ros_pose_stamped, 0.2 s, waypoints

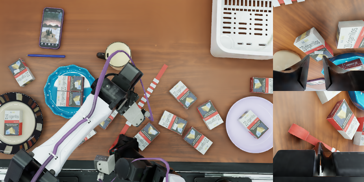R 171 55 18, 38 64 -66, 86 1 50, 0. L 342 74 51, 3 -4 -100, -74 67 -4, 30. Camera 278 -22 844, 8 2 -100, 0 -100 -2
right_pose: {position: {x: 0.1713, y: 0.0545, z: 0.0185}, orientation: {x: -0.576, y: -0.707, z: -0.405, w: 0.062}}
right_gripper: {position: 0.0000}
left_pose: {position: {x: 0.3422, y: 0.0737, z: 0.0505}, orientation: {x: -0.403, y: 0.915, z: -0.022, w: 0.004}}
left_gripper: {position: 0.0302}

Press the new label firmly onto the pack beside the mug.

right_pose: {position: {x: 0.1712, y: 0.0544, z: 0.0185}, orientation: {x: -0.576, y: -0.708, z: -0.405, w: 0.062}}
right_gripper: {position: 0.0006}
left_pose: {position: {x: 0.3391, y: 0.0770, z: 0.0469}, orientation: {x: -0.403, y: 0.915, z: -0.020, w: 0.004}}
left_gripper: {position: 0.0000}
